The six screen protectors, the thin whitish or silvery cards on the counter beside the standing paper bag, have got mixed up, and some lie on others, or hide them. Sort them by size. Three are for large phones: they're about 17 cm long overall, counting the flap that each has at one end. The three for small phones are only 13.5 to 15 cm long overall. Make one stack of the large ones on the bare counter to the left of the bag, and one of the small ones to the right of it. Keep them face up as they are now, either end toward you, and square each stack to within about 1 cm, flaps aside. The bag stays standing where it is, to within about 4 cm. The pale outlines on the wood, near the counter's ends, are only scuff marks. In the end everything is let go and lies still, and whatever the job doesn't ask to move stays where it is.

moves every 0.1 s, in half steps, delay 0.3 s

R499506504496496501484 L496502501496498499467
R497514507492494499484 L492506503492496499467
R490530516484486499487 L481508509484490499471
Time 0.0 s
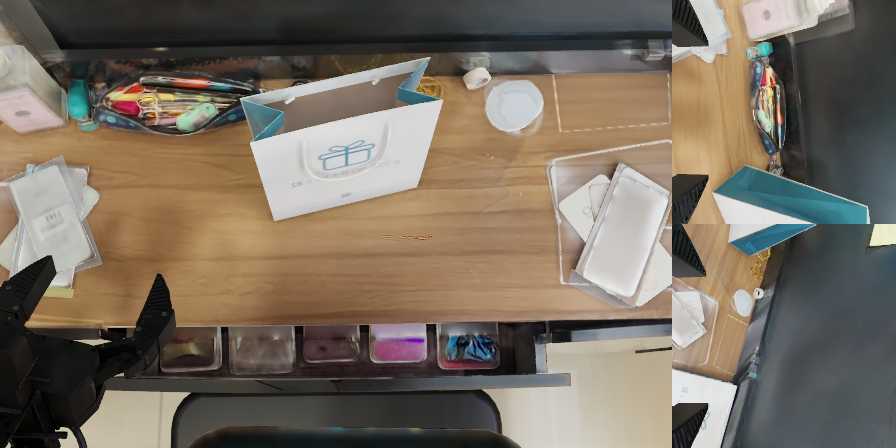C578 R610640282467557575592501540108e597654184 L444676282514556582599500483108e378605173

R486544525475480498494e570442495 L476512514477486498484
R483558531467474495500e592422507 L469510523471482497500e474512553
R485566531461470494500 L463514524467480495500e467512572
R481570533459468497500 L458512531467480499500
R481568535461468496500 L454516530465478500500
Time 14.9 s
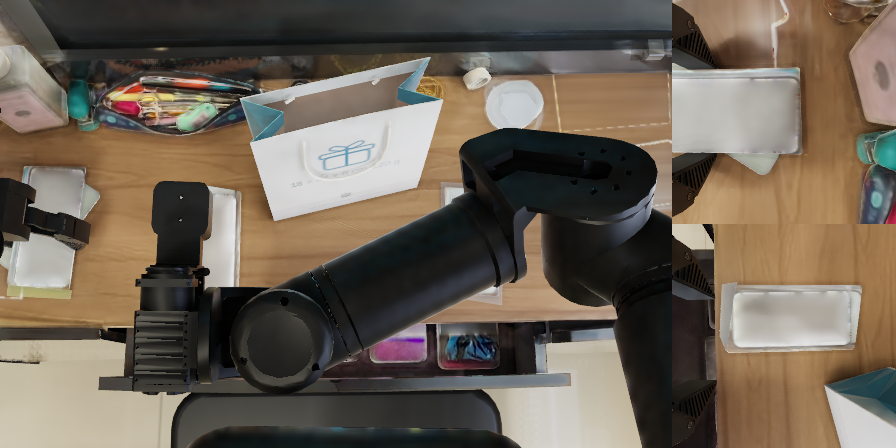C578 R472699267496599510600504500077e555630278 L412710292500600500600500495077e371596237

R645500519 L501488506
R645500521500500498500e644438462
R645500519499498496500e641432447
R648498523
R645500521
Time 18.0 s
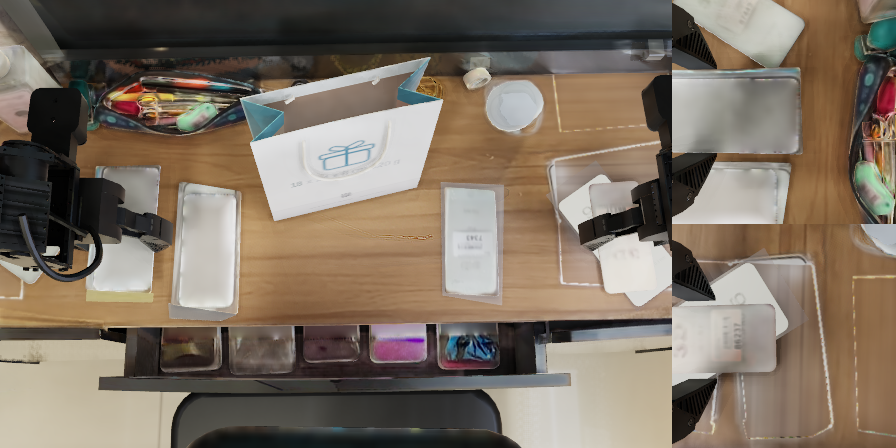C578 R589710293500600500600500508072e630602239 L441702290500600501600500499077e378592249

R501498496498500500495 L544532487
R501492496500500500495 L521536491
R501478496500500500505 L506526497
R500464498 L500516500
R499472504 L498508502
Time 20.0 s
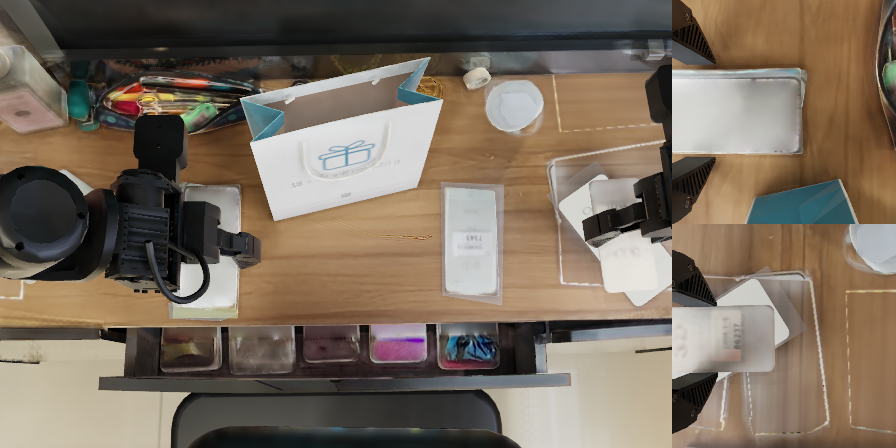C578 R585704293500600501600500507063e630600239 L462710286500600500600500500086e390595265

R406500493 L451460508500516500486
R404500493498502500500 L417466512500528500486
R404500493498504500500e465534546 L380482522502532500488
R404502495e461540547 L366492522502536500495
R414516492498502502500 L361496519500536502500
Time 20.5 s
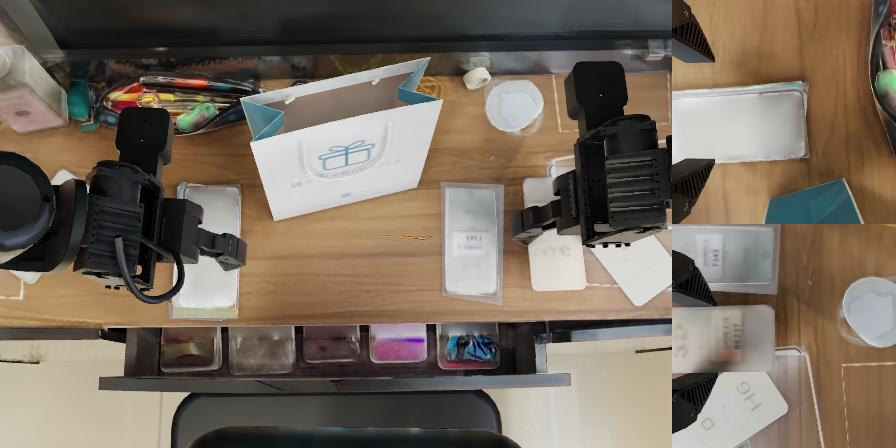C578 R564702293500600500600500503063e624603249 L455703286500600499600500490084e385592260

R428524493 L365496520500536502500
R459528495 L384502519502530500500
R481532497 L401506516502526500500
R495526497 L431516511500518500500
R497516496 L453524510500512500500
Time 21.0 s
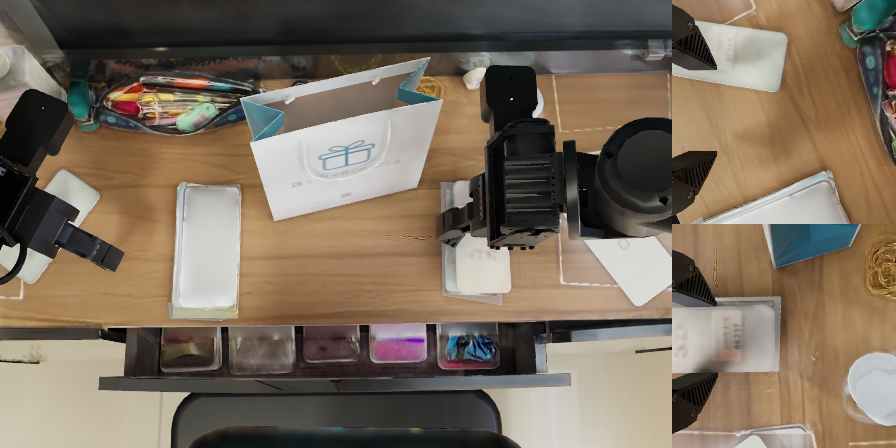C578 R544705292500600500600500500063e616610260 L423702289500600499590500457075e375591244

R498508500 L476526502500506500500
R500506500 L491522497
L498512498
L500506500
hold
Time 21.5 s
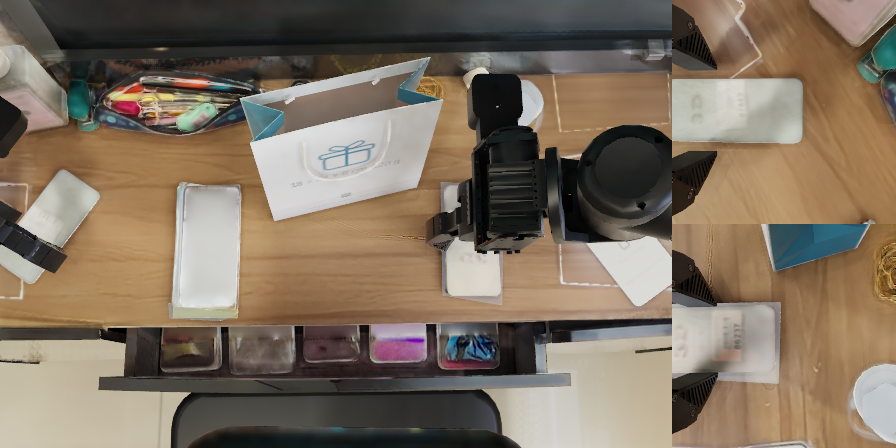C578 R543708292500600500600500500063e614612261 L409707291500600500583500445075e372593239

hold
hold
hold
hold
hold
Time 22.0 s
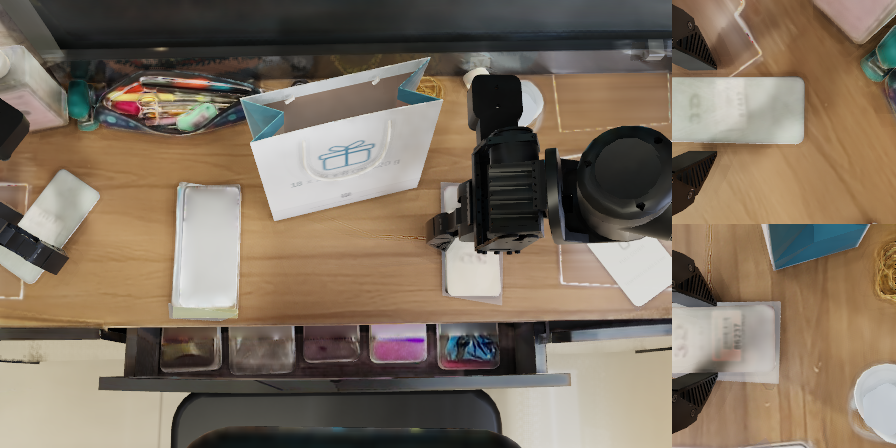C578 R543709292500600500600500500063e614612261 L409708291500600500584500445075e373594240

R498498500500502500514 L500508500
R498498500500502500513 L500516502
R500496498500500500511 L498514500
R500494498 L498508498
R506480499500498500500 L500502500500502500494
R514466500500496500500 L500496500500502500494
R549464502502484500511 L500494500500500500482
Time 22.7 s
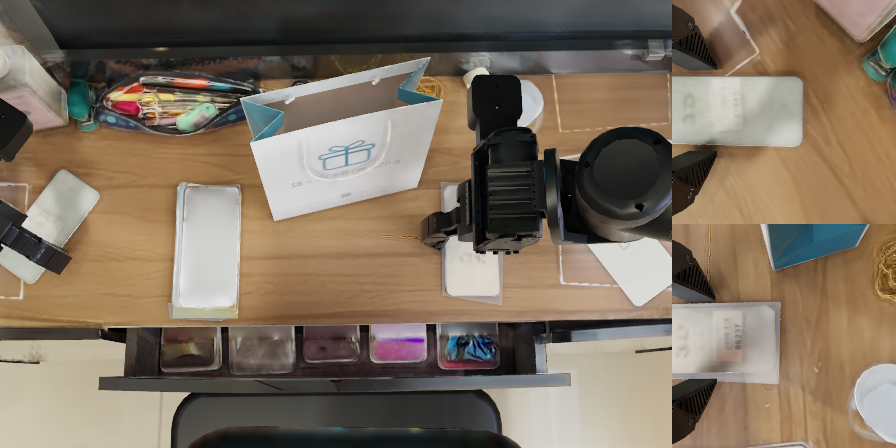C578 R542709292500600500600500500075e614612261 L409710292500600500584500445075e373594241

R581468499502472500511 L502494498500500498484
R613482498502466500509 L502496498500500498489
R631492497502460500500 L501500496500500500494
R637498496502460498500 L501494496500502500494
R631498495502462498500 L501490496500502500494
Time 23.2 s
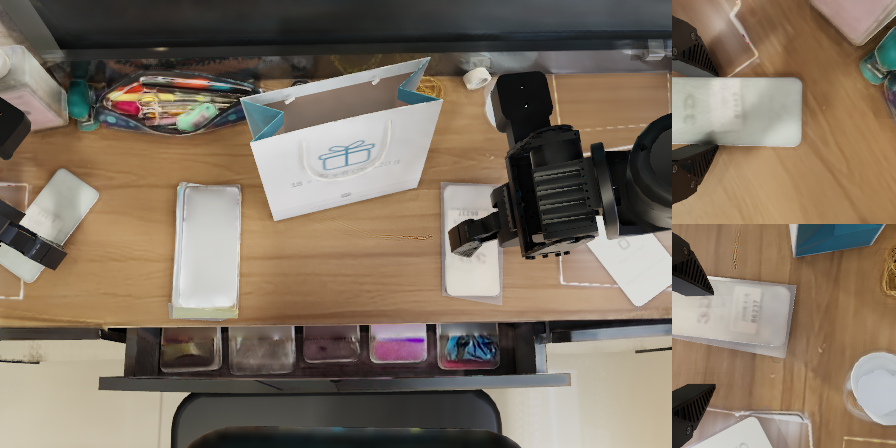C578 R553703290499600499599501517084e620607255 L409709292500600500584500445063e373594240

R611502498502468500500e527494443 L502476500500500500504
R595508499502474500500e520498450 L502464500
R564522496500482500500 L503472506
R543530493500488500500 L503488506
R519528495500494500500
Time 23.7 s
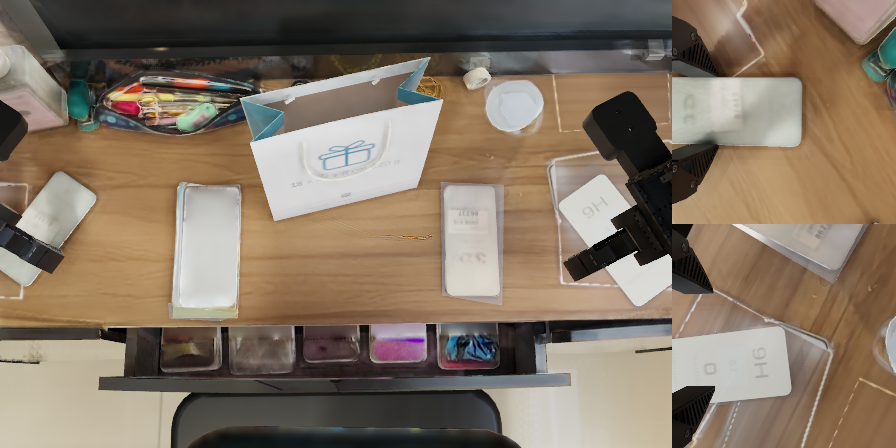C578 R584703288500600500586500551086e629602240 L408707291500600499583500445063e372594239

R507522495
R500512500
R498504500
hold
hold
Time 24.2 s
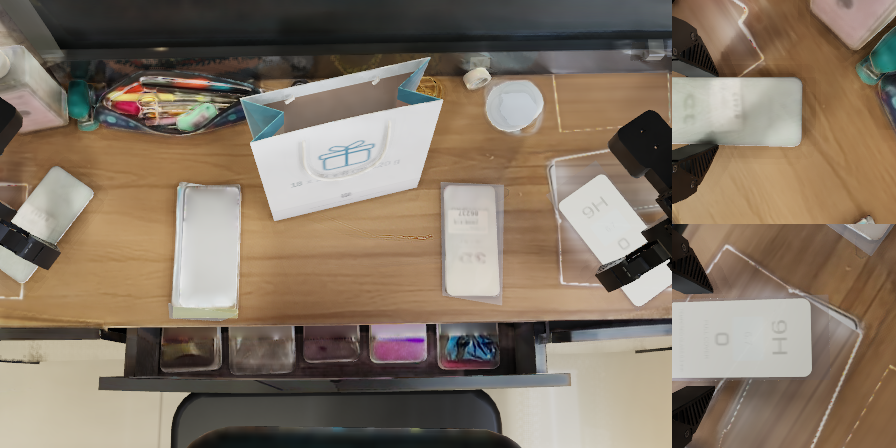C578 R592709287500600500582500557086e631602236 L409704291500600500583500445063e372593238

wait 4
R498508500 L511498494
R498516500 L524496486502498500500
R502514500 L556494469504494497500
R502508500 L582492456504490497500
R502500502500500500494 L604488443506488497500
R502496500500500500494 L615490433506486499500
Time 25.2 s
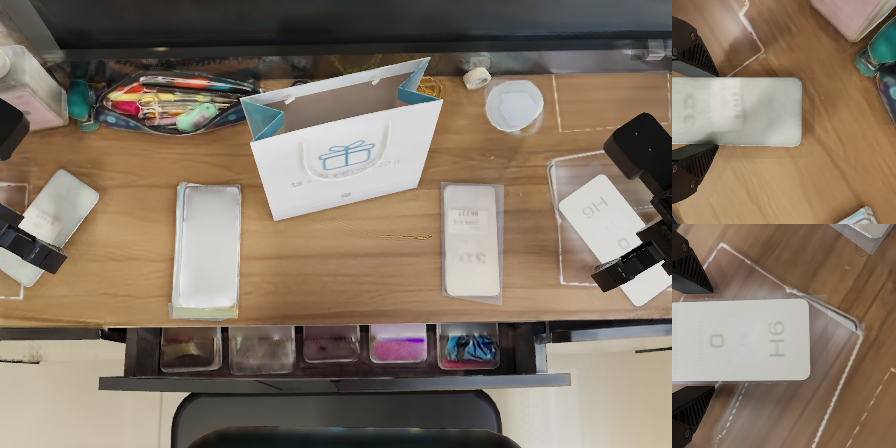C578 R591711287500600500582500557086e630603237 L412704289500600501584501446063e372594238

R502494500500500500482 L623492421504488497500
R502494500500500500484 L621490420504488497500
R502496500500500500488 L624492427504488497500
R504496497500500500493 L629494432502488498500
R504492497500500498494 L634494452499488496500
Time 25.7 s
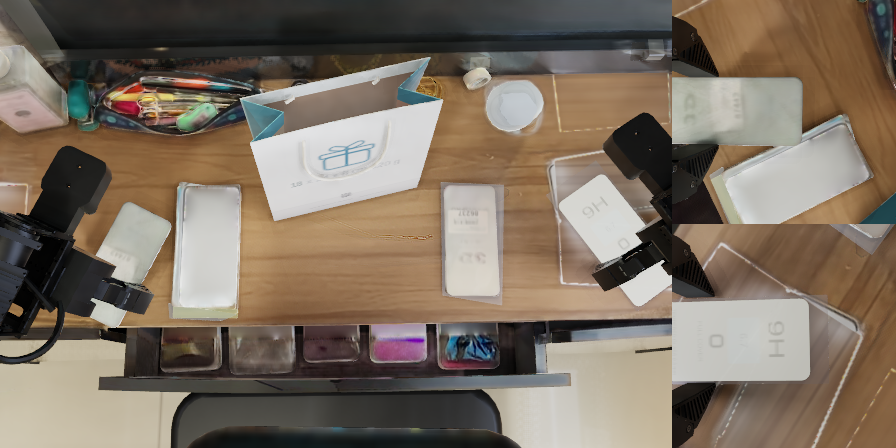C578 R591711288499600500582500557077e630603237 L439700276500600509591504458063e373596240

R502488500500500498494 L638496465499486496500
R501474504500500500494 L640500487500486498500
R501462504502500502504 L641502495497486496500
R503472506 L642502513499484496500
R503488506 L643500517499484496500
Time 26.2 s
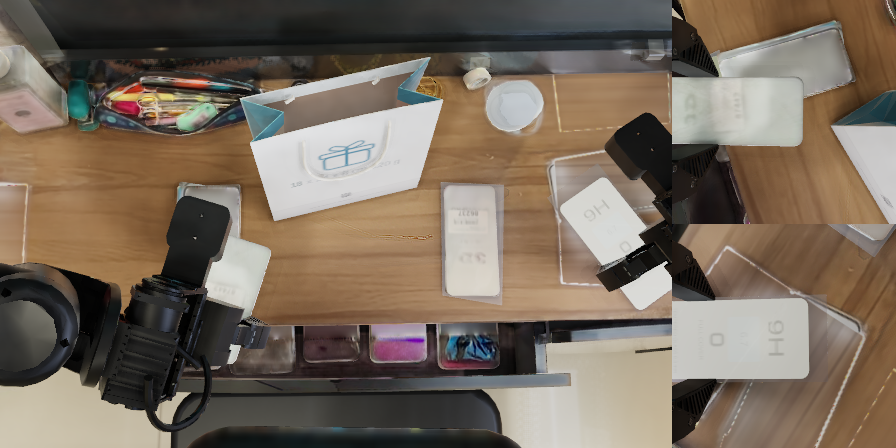C578 R591709287500600499582500557073e630602236 L472698267500599512596503472063e391597265

R500496502 L641500518499484496500
R502496502 L641500520499484496500
R503498504 L639502518499482496500e635526519
R503498504 L639500520499482496500e631524505
L626502526499484496500
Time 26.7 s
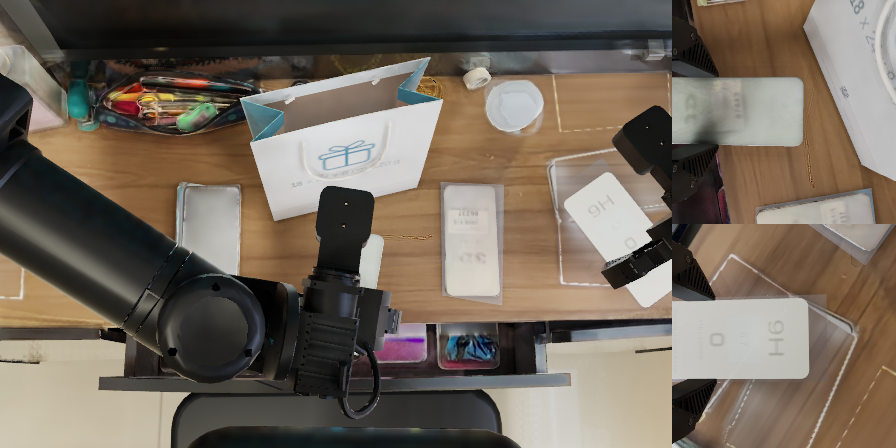C578 R591705287499600500582500557073e631601235 L507698269501599511599501485063e425608284

L610504531497484496500
L577508540492488499500
L554510546488492500500
L525524555488494500500
L508538549486496498500
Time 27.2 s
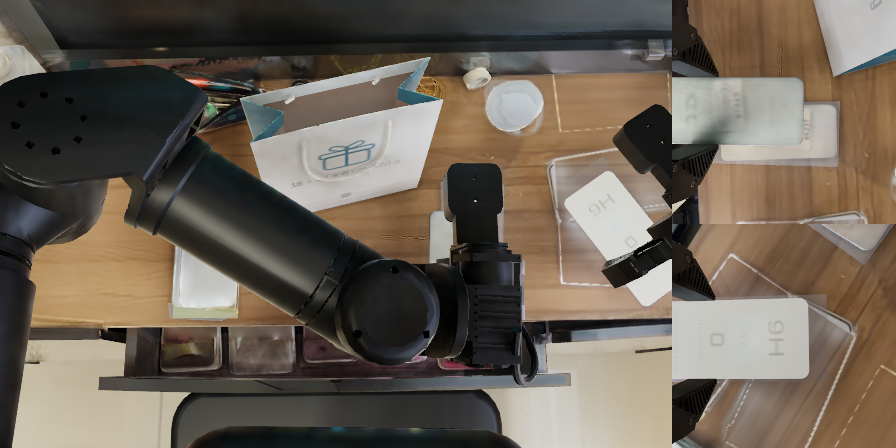C578 R591705287499600500582500557073e631601235 L537698275502600509600498498063e452615285

L498538537490496500500
L499536518
L502526500
L499518496
L500508498
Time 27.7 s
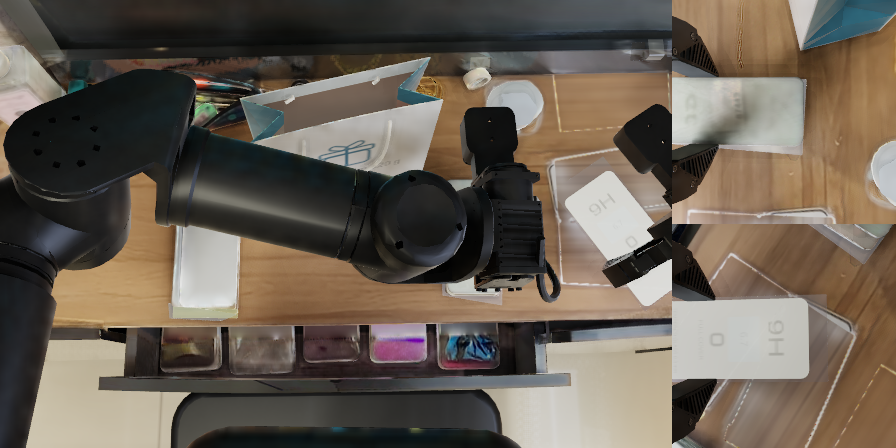C578 R591705287499600500582500557073e631601235 L542704286502600501600498501063e453622283

L500506498
L500504498
L500504498
hold
hold
hold
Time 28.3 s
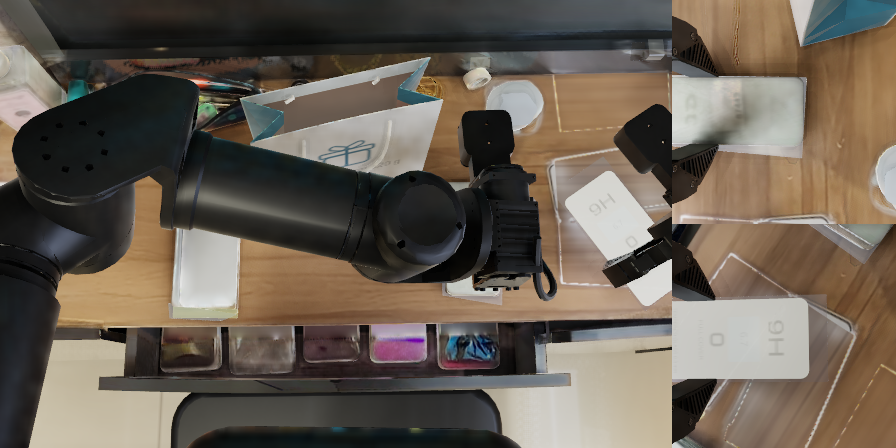C578 R591705287499600500582500557073e631601235 L542707286502600500600498501063e454623282

hold
L500502500500500500514
L500502500500500500513
L500498500500500500511
L500494500
L501474494
L500456490504500501500
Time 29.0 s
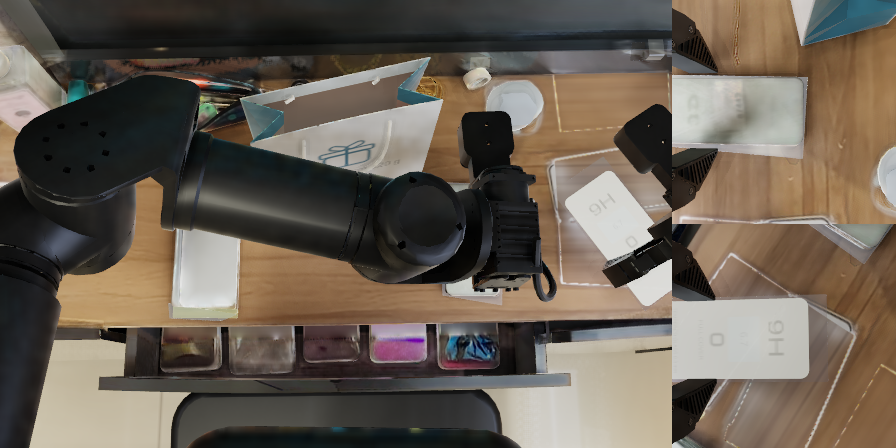C578 R591705287499600500582500557073e631601235 L542707286502600500600498501072e454623282

R487498496 L499456472510500500500
R474496492500504500500 L496464452516500499500
R441492483502506502500 L460480442512502500500
R415492475504508501500 L428490443508504499500
R395492462505510503500 L384498460e415466516
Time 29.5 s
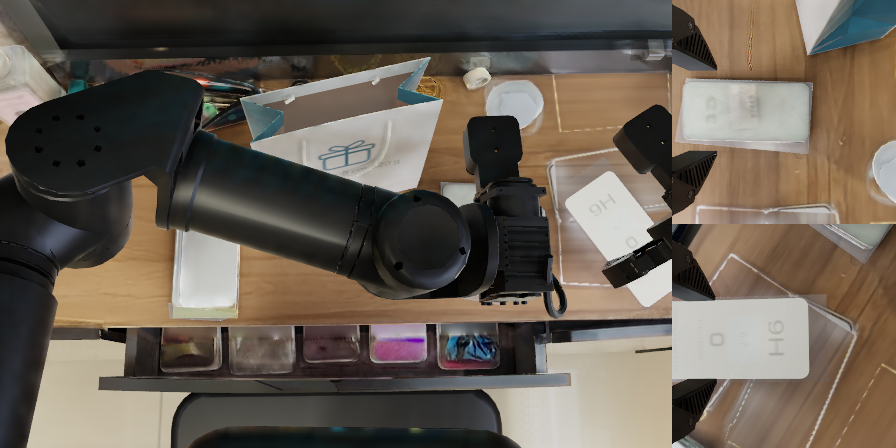C578 R590705287500600501583500556073e631601236 L542700283501600506600499502075e452621283

R386490460505512503500 L365498467e397452513
R381488456505512503500 L351498480
R379490455505512503500 L354498477
R379492455503512504500 L356500475e377450478
R377492455500510502500e457558558 L356498475e375440464
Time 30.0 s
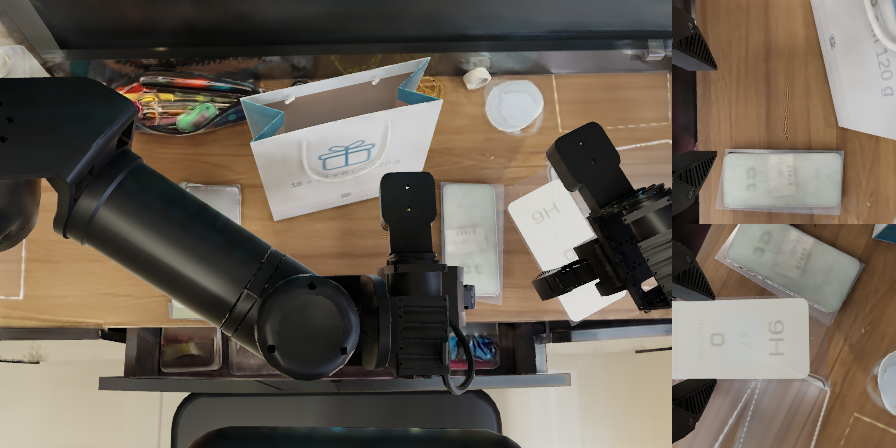C578 R568701282500600507589497546073e629604240 L518698273502599511600498501075e435616284

R376494461500510502500e444568564 L353496479501500504500
R370498462499512506500 L352500475
R373500466499512506500 L352500477
R373500468499512504500 L351498480
R374502470497510505500 L354494487
